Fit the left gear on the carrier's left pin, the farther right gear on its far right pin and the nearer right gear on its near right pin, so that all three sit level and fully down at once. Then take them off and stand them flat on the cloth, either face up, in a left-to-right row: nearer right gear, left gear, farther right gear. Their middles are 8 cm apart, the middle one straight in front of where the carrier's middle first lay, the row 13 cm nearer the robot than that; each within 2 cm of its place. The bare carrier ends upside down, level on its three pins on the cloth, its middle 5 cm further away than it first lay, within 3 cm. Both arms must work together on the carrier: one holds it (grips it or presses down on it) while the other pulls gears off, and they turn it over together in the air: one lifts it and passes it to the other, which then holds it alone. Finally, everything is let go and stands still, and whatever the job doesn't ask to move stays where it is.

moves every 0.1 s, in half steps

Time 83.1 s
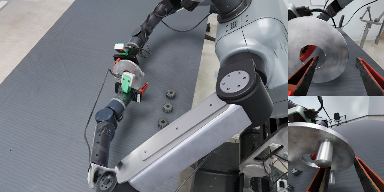C550 R471673428464512407411525538044 L492671417544513589589501455071

L503502508
L503504508
L502504506
L504504505
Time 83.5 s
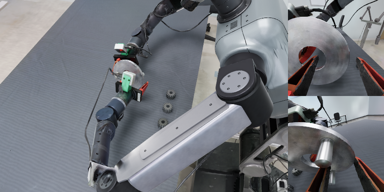C550 R471673428464512407411525538044 L493671418544513589589501455071

L504504505
L504504507
L504502507
L504502507
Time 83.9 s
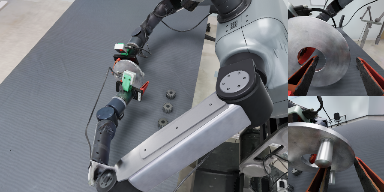C550 R471673428464512407411525538044 L493671419544513589589501455071

L504504505
L506504506
L506504506
L504502507
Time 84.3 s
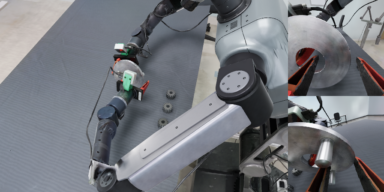C550 R471673428464512407411525538044 L493671420544513589589501455071

L504502505
L503502503
hold
L503502501501500497460
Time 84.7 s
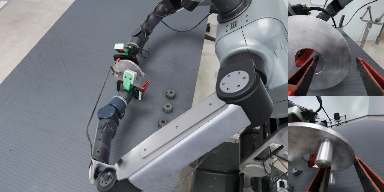C550 R471673428464512407411525538044 L494671420544513589590500455064

L503502501502500499460
L501502502500500500462
L500500500500502500476
L502500499500502500476
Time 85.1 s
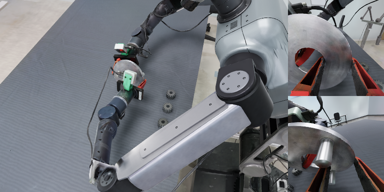C550 R471674428464512407411525538044 L493672420544513589590500456045

L500498500500500500476
hold
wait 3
R498500501500500500514
R498500501500500500514
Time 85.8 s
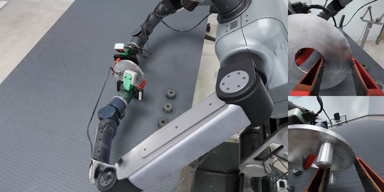C550 R471673428464511407411525537050 L493673420543513589590500456045

R499502503501500502511
R499508503 L502494499
R499508503 L503494503
R499508503 L501494504
R501506502 L501494502
R504504511 L501494502
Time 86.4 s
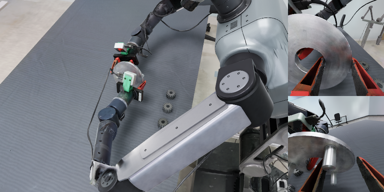C550 R471672428465511407411525537056 L493673420543513589590499457045

R509502520 L501496502
R513496525
R512490530
R514486529
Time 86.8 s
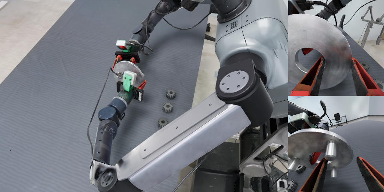C550 R473672432465511407411525537056 L493673420543513589590500456045

R512484530
R512482528
R510480528
R510480528 L500502500498500501490
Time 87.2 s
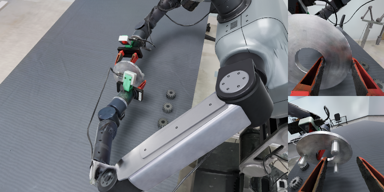C550 R475669436465511407411525537056 L493673420543513589590500456045

R510480530
R512480530 L500502500496500501490
R512482528 L500504500
R512482528 L498502501496498501490
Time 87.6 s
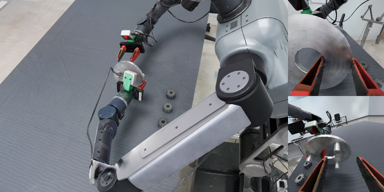C550 R478666441464511407411526537056 L494673420544515589590499456045

R510480528 L500504500
R507486521 L499502498496500501490
R507486521 L497504497492500503490
R512482521 L495506498491498505490
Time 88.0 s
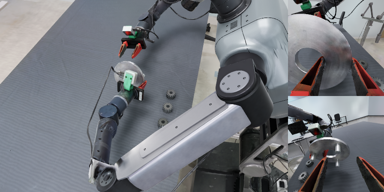C550 R479664444464511407411526537056 L494673420544517588590499456045

R511480526 L497506497491498505490
R510480528 L497508497491498503490
R512480528 L495506498491496503490
R512480528 L493506498491496505490
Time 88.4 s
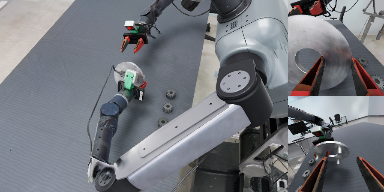C550 R481660449464511407411526537056 L494675420543524587590498456045

R510484522 L495504498493498504490
R505492513 L492510496482496508490
R501496504 L492518496470494512490
L492518496470494517490
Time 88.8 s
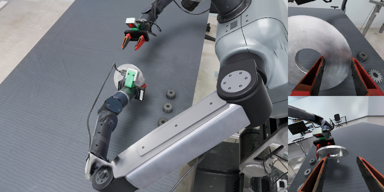C550 R482659451464511407411525538056 L494678419539541582591495459044

L492516496470494517490
L494514500470494517490
L493512504470496517490
L493512504472496516490
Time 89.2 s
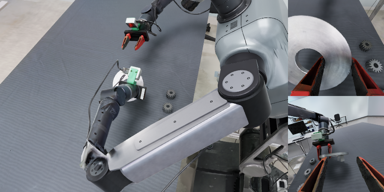C550 R482659451464511407411525538056 L493683416532564570593494463044

L496512506472494516490
L496514506472494516490
L496514506472496516490
L494514508472496516490
